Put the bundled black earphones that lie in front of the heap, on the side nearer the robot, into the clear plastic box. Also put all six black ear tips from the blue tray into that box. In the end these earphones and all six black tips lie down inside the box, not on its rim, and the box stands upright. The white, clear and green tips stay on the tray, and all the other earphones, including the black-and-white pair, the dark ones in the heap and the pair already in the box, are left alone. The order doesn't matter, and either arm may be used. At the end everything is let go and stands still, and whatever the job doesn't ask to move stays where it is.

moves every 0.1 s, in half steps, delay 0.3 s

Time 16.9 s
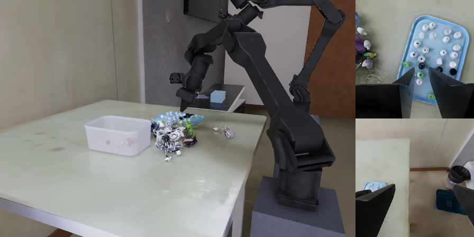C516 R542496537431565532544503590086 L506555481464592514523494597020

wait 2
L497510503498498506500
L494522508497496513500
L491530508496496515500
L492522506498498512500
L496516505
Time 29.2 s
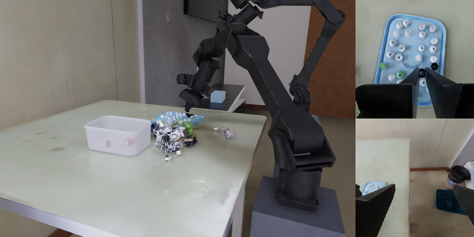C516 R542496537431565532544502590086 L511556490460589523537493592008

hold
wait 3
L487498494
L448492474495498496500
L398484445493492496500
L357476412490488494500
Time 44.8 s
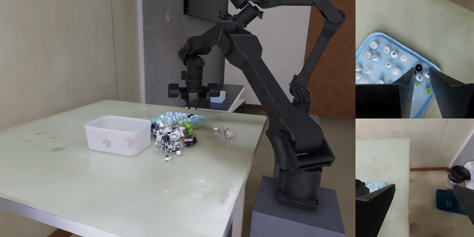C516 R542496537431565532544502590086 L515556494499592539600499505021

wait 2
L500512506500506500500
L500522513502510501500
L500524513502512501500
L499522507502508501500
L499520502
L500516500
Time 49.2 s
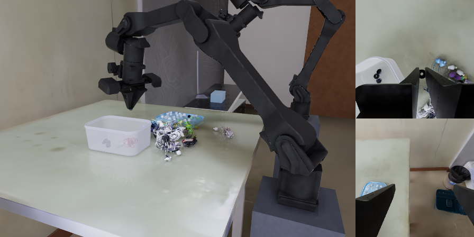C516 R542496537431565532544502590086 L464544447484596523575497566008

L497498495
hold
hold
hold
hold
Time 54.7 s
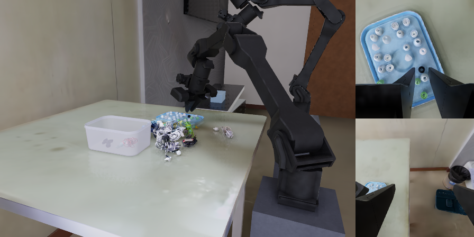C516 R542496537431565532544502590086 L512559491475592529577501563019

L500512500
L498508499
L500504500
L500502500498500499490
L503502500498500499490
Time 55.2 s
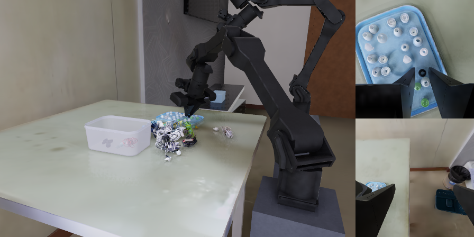C516 R542496537431565532544502590086 L512562492475592530577500563019

hold
hold
hold
hold
hold
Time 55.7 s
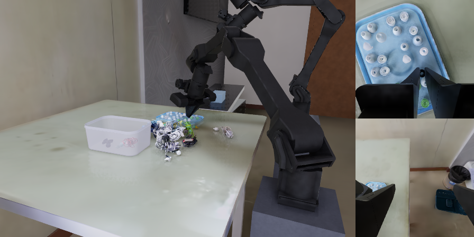C516 R542496537431565532544502590086 L512563492476593529577500563007

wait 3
L500488500
L500478500
L504470495
L506472490
L509476487
L509476484
L508480488
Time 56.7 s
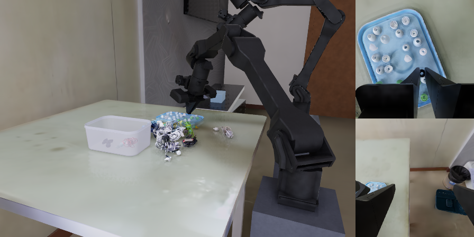C516 R542496537431565532544502590086 L512559491476593529577500563007

L504490495
hold
hold
hold
L488498492500494500500
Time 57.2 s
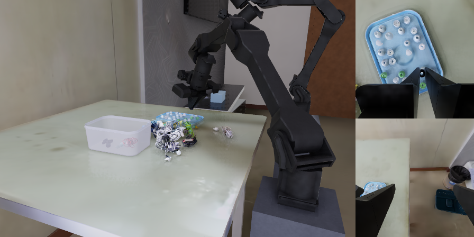C516 R542496537431565532544502590086 L514554489476593529578500563007

L455494475500478497500
L412486452501456496500
L374478422502436494500
L354472397504422493500
L346470372504412493500
L349468354505406494500
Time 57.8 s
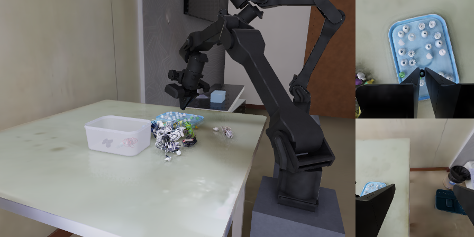C516 R542496537431565532544502590086 L506553484474593525568499574007

L360466340505404497500
L383466338507406498500
L405468346506414500500
L428474365506428500500
L452480396503446500500
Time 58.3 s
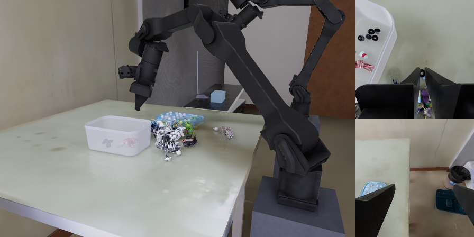C516 R542496537431565532544502590086 L467545448466594501489495599007

L473488436502468501500
L491494477500488500500
L498500496
hold
hold
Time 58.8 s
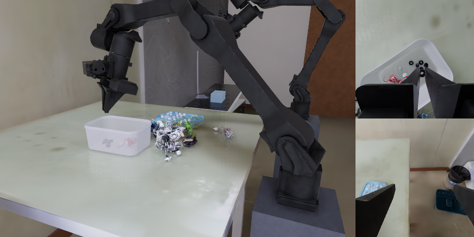C516 R542496537431565532544502590086 L453540422469594487443492582007

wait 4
L494524500
L487580497498500499500
L482626487495500496500
L489612485
L496552492
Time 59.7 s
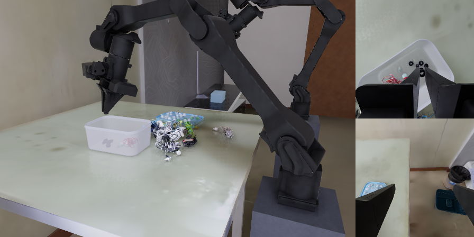C516 R542496537431565532544502590086 L452543422469594487443492582007

L498510499
hold
hold
hold
L500498500500500500518
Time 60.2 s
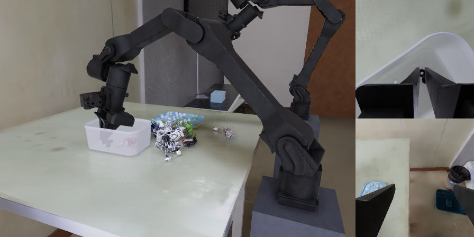C516 R542496537431565532544502590086 L451560419471595486443495582007

L500498500500500500518
L500498500500500500508
hold
hold
hold
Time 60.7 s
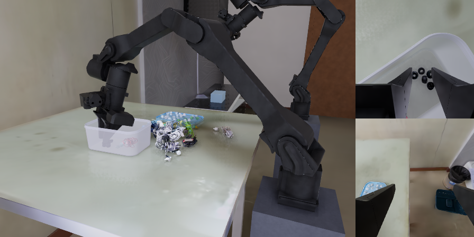C516 R542496537431565532544502590086 L451560419471595486443495582026

L503470505
L511406512503500503500
L525356514505500504500
L528374508
L516442500
L504490498
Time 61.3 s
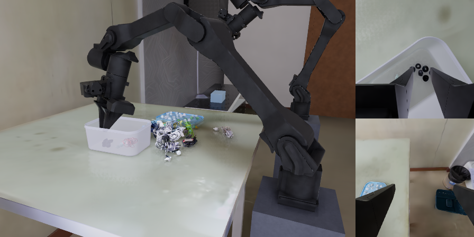C516 R542496537431565532544502590086 L451553421470595486443494582024

L498504499
hold
hold
hold
L504500501
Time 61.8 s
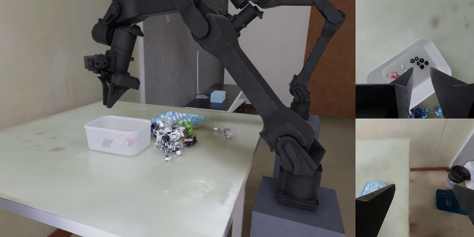C516 R542496537431565532544502590086 L455536422469594487443492582024

L519504506504496498500
L539508512507494495500
L560514516509492489500
L578518516510490488500
L592520512510488485500
L601524507510488485500
L609528501510486482500
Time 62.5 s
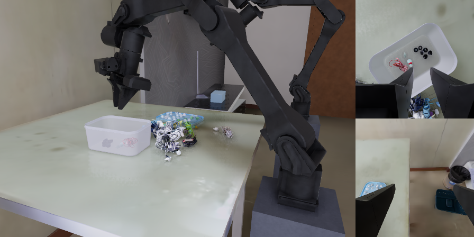C516 R542496537431565532544502590086 L462538424473596490440492580024

L612530495510484482500
L611530489507484482500
L605530481504486483500
L593528477503488484500
L579526478503488487500
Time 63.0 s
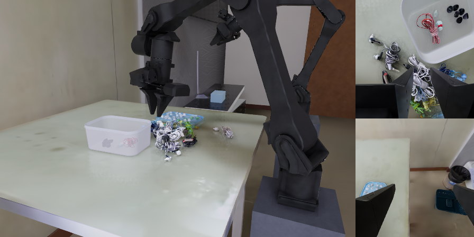C516 R542496537431565532544502590086 L490544425489599496429495570024

L560518482502490491500
L536512489501494493500
L514504496
hold
hold
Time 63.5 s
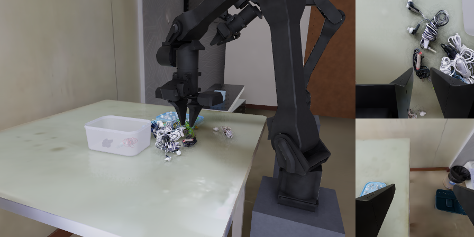C516 R542496537431565532544502590086 L510549420500600497422502562024

hold
hold
L498512499500508500512
L496524499500518500512
L497528500500520500505
L498530499500512500500
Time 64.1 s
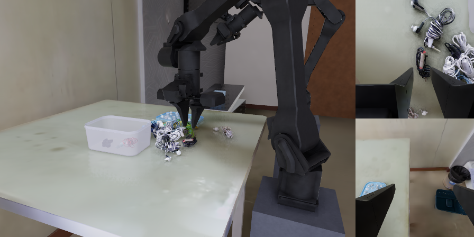C516 R542496537431565532544502590086 L511550420501600497422502562028

L500528500
L500530500
L502530501
L500530500
L500520500
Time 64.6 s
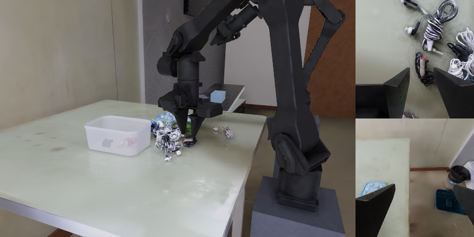C516 R542496537431565532544502590086 L510557420500600498429501570035

L500514500
L500506500
L500504500
L500502500500500500473
L500502500500500500473
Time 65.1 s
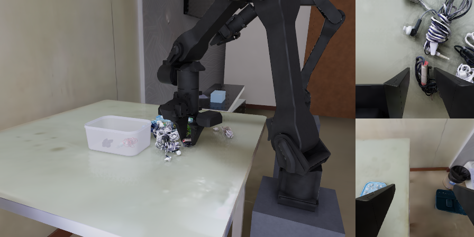C516 R542496537431565532544502590086 L510562420500600498429501570035

L502502501500500500486
hold
hold
hold
hold
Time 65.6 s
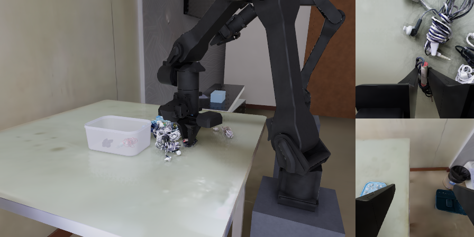C516 R542496537431565532544502590086 L510562420500600498429502570011

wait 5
L500490500
L500480500
L499472502
L497466500
L497466500
L500472500
L500472500
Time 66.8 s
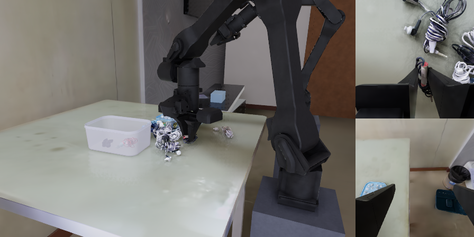C516 R542496537431565532544502590086 L510559420500600498429502570011

L499468502
L499466502
L500468500
L500468500
L498478499
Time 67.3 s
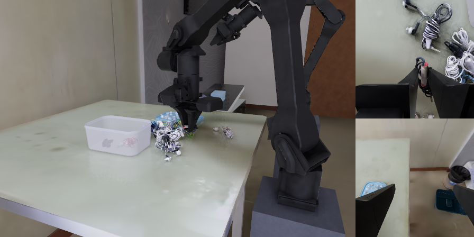C516 R542496537431565532544502590086 L510552420500600498429502570011

L497490500
hold
hold
L496496502500498500500
L481492504500494500500
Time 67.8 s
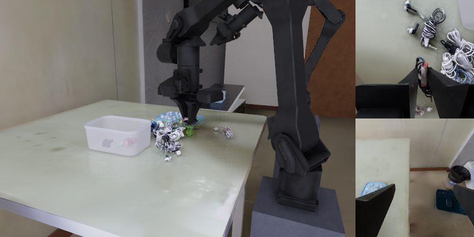C516 R542496537431565532544502590086 L510547420500600498429502570011

L461486512502488501500
L442482516502482501500
L426478519503478503500
L412478514503474503500
L406480509503472503500
L402484501502470501500
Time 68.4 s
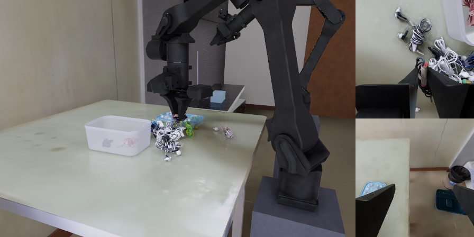C516 R542496537431565532544502590086 L501545423500600498423501563011

L403486494502470501500
L405490488503472503500
L415494483503474503500
L425496481503476503500
L437498478502478501500
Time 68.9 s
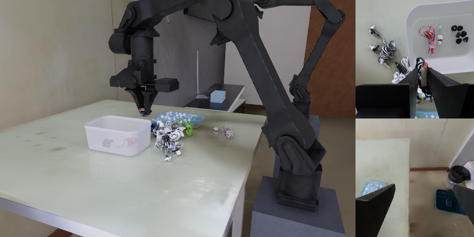C516 R542496537431565532544502590086 L477541423498600500409499542011

L455500482502484501500
L475500489500492500500
L491498495
hold
hold
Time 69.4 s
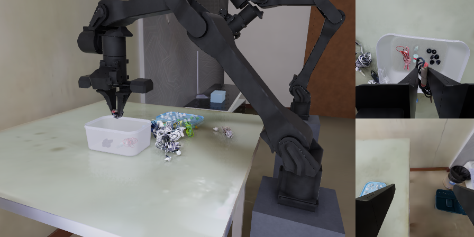C516 R542496537431565532544502590086 L462541419497600501403497526011

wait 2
L496534502498500499500
L496602502494502492500
L500622500493502489500
L503572500495502493500
L500516500
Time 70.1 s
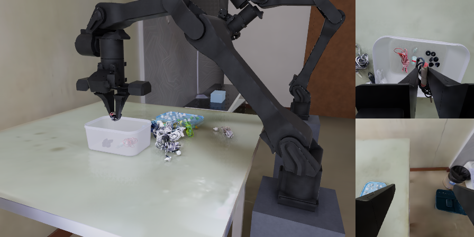C516 R542496537431565532544502590086 L461543419497600500403497525011

hold
hold
hold
L500500500500500500516
L500498500500500500516
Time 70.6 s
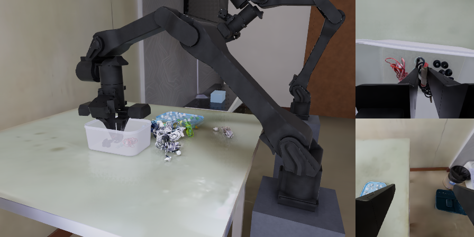C516 R542496537431565532544502590086 L461559419502600497403503526011

L500498500500500500511
L499494502
L500496500
hold
hold
hold
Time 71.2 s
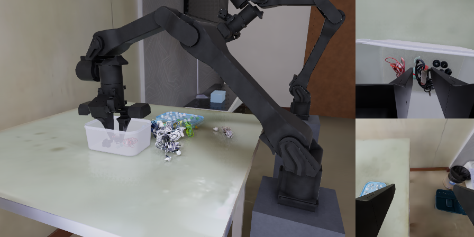C516 R542496537431565532544502590086 L461558419502600497403502526026

hold
L495444503505500507500
L493344505513500522500
L499314502516500527500
L504392498510500516500
L503478500
L502508501
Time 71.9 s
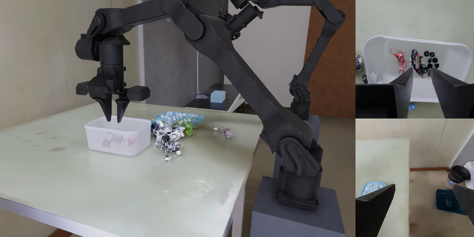C516 R542496537431565532544502590086 L460540419493600503404493526026

hold
hold
L507490495500500500540
L513482490500500500540
L511484493500500500540
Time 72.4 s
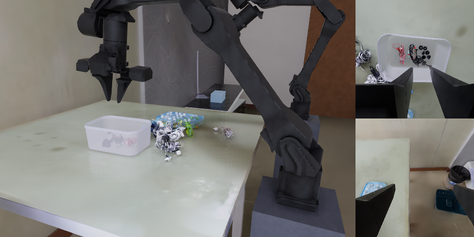C516 R542496537431565532544502590086 L460532419489599505404488526026

L511486493500500500525
L515482492500500500512
L512486492
L508488494
L508492494
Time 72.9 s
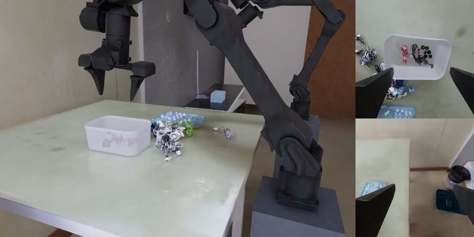C516 R542496537431565532544502590086 L462529418489599505404488526084

L505492497
L503498500
hold
hold
hold
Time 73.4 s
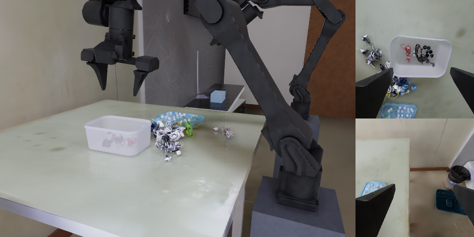C516 R542496537431565532544502590086 L465526416489599505404488526085

hold
hold
hold
hold
hold
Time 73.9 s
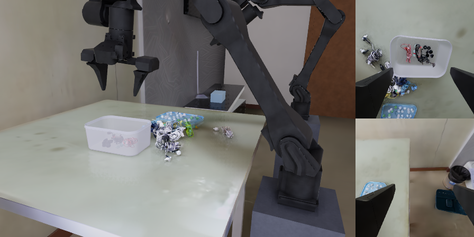C516 R542496537431565532544502590086 L465526416489599505404488526085

hold
hold
hold
hold
hold
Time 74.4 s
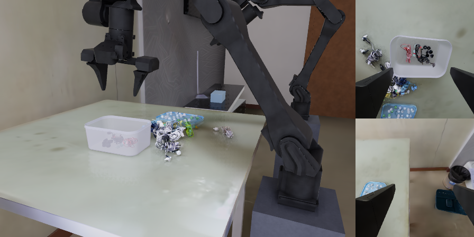C516 R542496537431565532544502590086 L465526416489599505404488526085

hold
hold
hold
hold
hold
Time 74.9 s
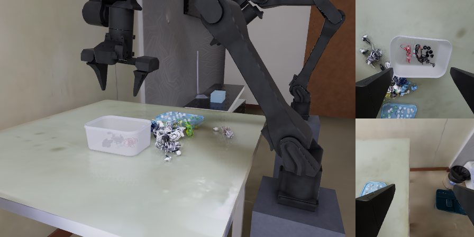C516 R542496537431565532544502590086 L465526416489599505404488526085

done
